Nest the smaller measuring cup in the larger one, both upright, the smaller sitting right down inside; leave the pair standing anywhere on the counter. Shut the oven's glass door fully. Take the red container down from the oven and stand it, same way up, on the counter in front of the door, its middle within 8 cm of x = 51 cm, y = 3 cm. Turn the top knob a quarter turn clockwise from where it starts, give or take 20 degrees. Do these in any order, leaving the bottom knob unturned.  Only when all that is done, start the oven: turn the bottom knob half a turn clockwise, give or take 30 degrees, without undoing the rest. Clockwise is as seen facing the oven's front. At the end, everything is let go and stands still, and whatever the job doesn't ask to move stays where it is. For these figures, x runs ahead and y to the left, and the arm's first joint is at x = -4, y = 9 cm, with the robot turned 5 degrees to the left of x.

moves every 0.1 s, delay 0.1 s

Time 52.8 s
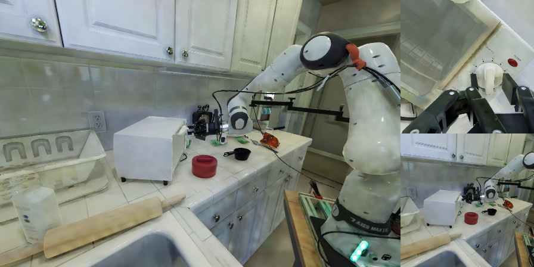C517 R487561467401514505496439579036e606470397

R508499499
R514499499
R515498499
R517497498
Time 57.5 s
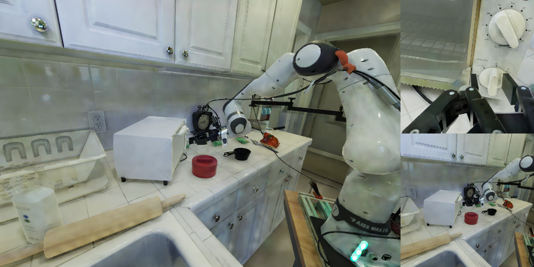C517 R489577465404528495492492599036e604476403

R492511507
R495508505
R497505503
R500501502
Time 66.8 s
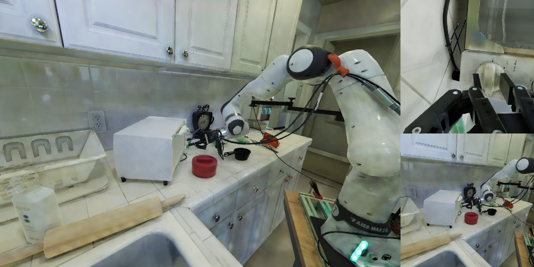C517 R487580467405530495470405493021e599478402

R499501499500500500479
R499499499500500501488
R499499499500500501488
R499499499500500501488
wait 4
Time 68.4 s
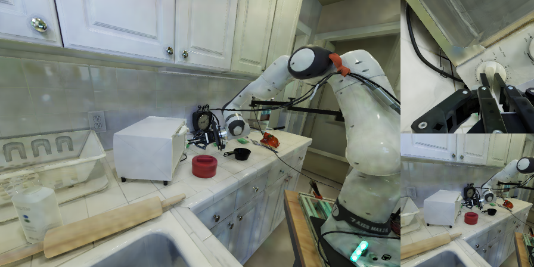C517 R488580467404528497478432570012e601477403

R496499500439517497490
R496499500439517497490
R495499500456512497490
R495499500473506497490
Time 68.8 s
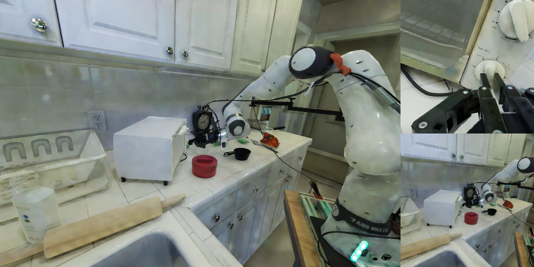C517 R488580466404528497492481598012e602477404

R495498500486502498524
R495499501492501498524
R495499501495500498523
R498500504496500498515
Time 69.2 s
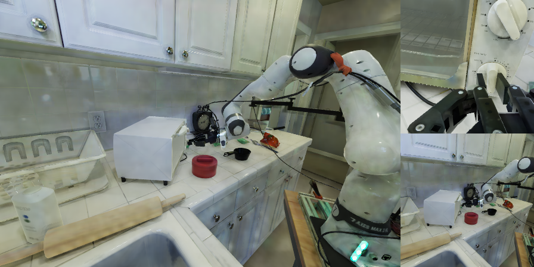C517 R487580465404527496493491599029e602477404

R501501506497500497506
R502502505
R502502504
R501503502
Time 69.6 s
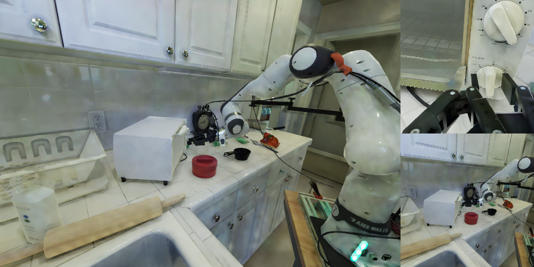C517 R487579466404529496493493600035e602477403

R501503501
R501503500
R500503500
R499502499
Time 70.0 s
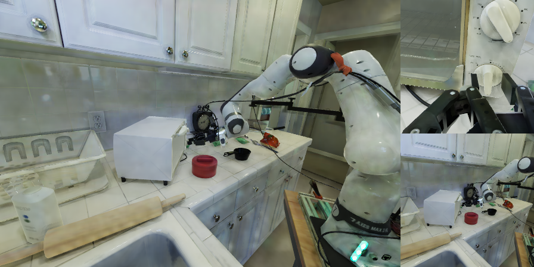C517 R487579467405530496494493600035e602477404

R508499499
R517496499
R529484499500500501515
R539472497500499501515
R541459495500499502533
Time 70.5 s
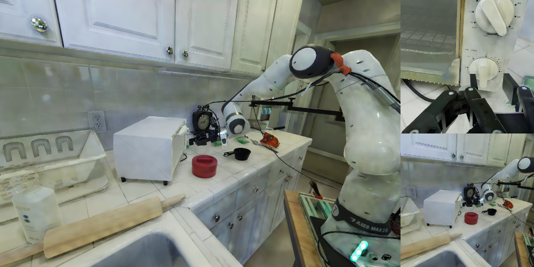C517 R491579469405530496494493600046e604475402

R539451492500499501524
R528460489499500501520
R518473486499499501515
R511486485499499501506
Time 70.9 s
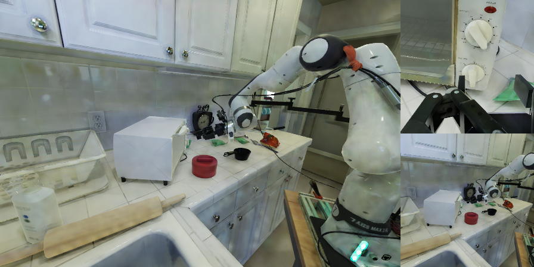C517 R499568470405530497494492600070e608470398

R508494486
R507496489
R506495490
R506494493
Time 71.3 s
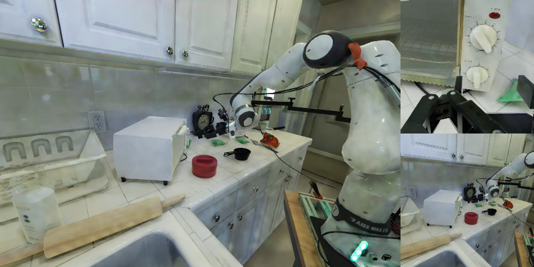C517 R500568468405530496493494600070e609468396

R505494496
R503495498
R501498499
hold
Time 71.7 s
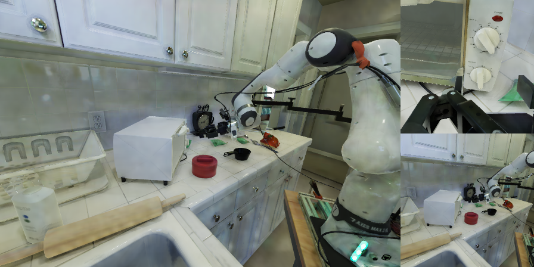C517 R502566467405529495493494600070e610467395

R498501500
R498501501
R498501501
R498501502
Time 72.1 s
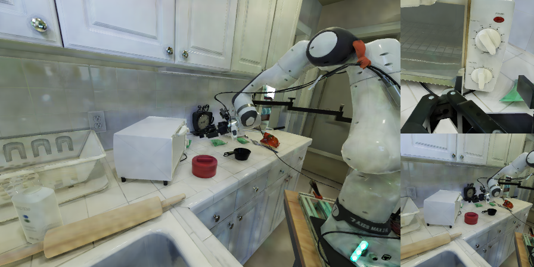C517 R502566467405529495493494600070e610467395

R499501502
R499502502
R499502502
R499502502
R499502502
R499502502
R499502502
R499502502
R498501502
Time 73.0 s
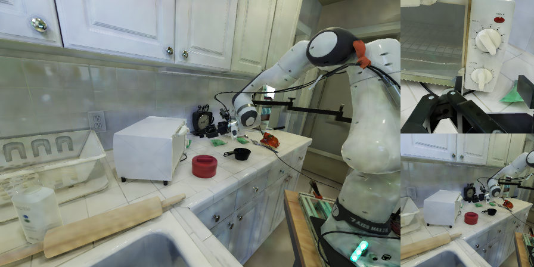C517 R502566467405529495493493600070e610467395

R498501502
R498500502
R498499503
R499499503
R499499502
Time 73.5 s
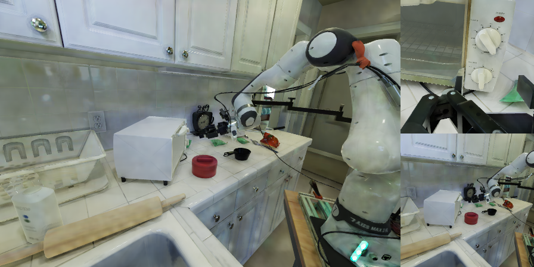C517 R501567467404529495493493600070e610467395

done
